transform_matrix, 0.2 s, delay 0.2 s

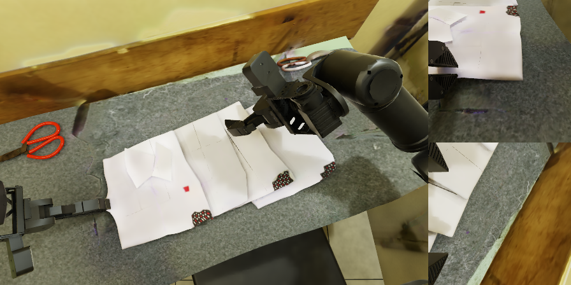R 465 3 105, 48 34 -81, 57 -82 -1, 108. L 335 402 36, 0 -71 -71, 0 71 -71, 9. Camera 204 146 718, 29 -9 -95, -29 -96 0
right matrix: 0.667 0.572 0.477 0.465 0.461 -0.820 0.338 0.003 0.584 -0.006 -0.811 0.105; gripper: 0.108
left matrix: -1.000 0.003 0.003 0.335 0.000 0.706 -0.708 0.402 -0.004 -0.708 -0.706 0.036; gripper: 0.009

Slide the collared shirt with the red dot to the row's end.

right matrix: 0.671 0.572 0.472 0.464 0.470 -0.821 0.326 0.000 0.573 0.003 -0.819 0.102
left matrix: -1.000 0.003 0.004 0.335 -0.001 0.706 -0.708 0.402 -0.005 -0.708 -0.706 0.036; gripper: 0.000
